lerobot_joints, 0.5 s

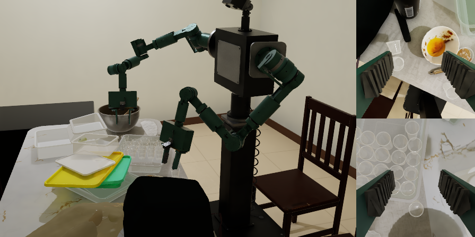R joints -35 45 29 -79 82 64 -35, 509 -255 157, 13 44 -89, 96 -28 0, 58. L joints 51 94 -64 -95 0 123 -58, 433 289 156, 27 9 -96, 32 -95 0, 62. Camera 902 1676 888, -32 -88 -34, -94 34 0
{"right_j1.pos": -35.3, "right_j2.pos": 44.5, "right_j3.pos": 28.8, "right_j4.pos": -79.1, "right_j5.pos": 81.9, "right_j6.pos": 64.0, "right_j7.pos": -34.8, "right_grip.pos": 72, "left_j1.pos": 50.7, "left_j2.pos": 94.0, "left_j3.pos": -64.1, "left_j4.pos": -94.9, "left_j5.pos": -0.4, "left_j6.pos": 123.0, "left_j7.pos": -58.4, "left_grip.pos": 78}

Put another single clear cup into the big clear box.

{"right_j1.pos": -37.7, "right_j2.pos": 42.2, "right_j3.pos": 29.0, "right_j4.pos": -78.6, "right_j5.pos": 83.9, "right_j6.pos": 62.8, "right_j7.pos": -40.3, "right_grip.pos": 72, "left_j1.pos": 49.2, "left_j2.pos": 91.9, "left_j3.pos": -69.6, "left_j4.pos": -90.8, "left_j5.pos": -4.6, "left_j6.pos": 123.3, "left_j7.pos": -56.9, "left_grip.pos": 77}
